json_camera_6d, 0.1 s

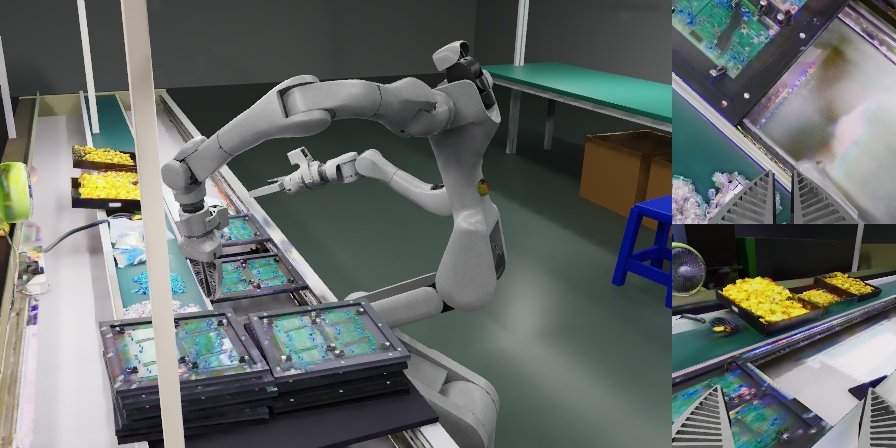R -246 -117 2355, -86 18 47, 40 -33 85, 118. L -302 168 1744, 9 86 50, 87 18 -46, 14. Base. Camera 806, 0 -94 -34
{"right": {"position": [-0.246, -0.117, 2.355], "rotation": [-0.309, -0.926, -0.215, 0.400, -0.332, 0.854], "gripper": 0.118}, "left": {"position": [-0.302, 0.168, 1.744], "rotation": [0.486, -0.476, 0.733, 0.870, 0.176, -0.461], "gripper": 0.014}, "base": [0.000, 0.000, 0.000]}

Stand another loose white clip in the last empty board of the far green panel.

{"right": {"position": [-0.246, -0.117, 2.355], "rotation": [-0.309, -0.926, -0.217, 0.398, -0.333, 0.855], "gripper": 0.118}, "left": {"position": [-0.305, 0.176, 1.725], "rotation": [0.555, -0.440, 0.706, 0.827, 0.203, -0.524], "gripper": 0.013}, "base": [0.000, 0.000, 0.000]}
